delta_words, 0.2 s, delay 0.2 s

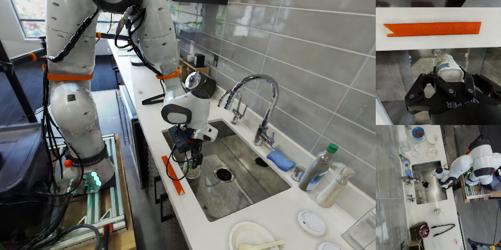R 55 619 601, -2 100 2, -37 -2 93, 69. Camera 803, 3 57 82, 100 -6 0

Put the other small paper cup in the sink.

R right 14 down 44 near 3 tipnear 1 tipright 1 close 1
